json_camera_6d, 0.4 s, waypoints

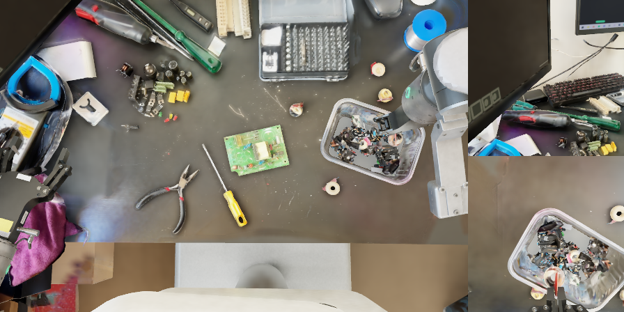R 249 -42 749, 6 14 99, -99 16 4, 2. L -292 -6 727, 26 -88 38, 96 25 -8, 70. Camera 855, -6 -15 -99
{"right": {"position": [0.249, -0.042, 0.749], "rotation": [0.157, 0.976, -0.152, -0.986, 0.165, 0.037], "gripper": 0.002}, "left": {"position": [-0.292, -0.006, 0.727], "rotation": [0.025, -0.392, -0.920, 0.964, 0.252, -0.081], "gripper": 0.070}}

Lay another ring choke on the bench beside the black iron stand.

{"right": {"position": [0.301, -0.090, 0.767], "rotation": [0.040, 0.988, -0.147, -0.997, 0.049, 0.053], "gripper": 0.000}, "left": {"position": [-0.292, -0.006, 0.727], "rotation": [0.025, -0.392, -0.920, 0.964, 0.252, -0.081], "gripper": 0.070}}
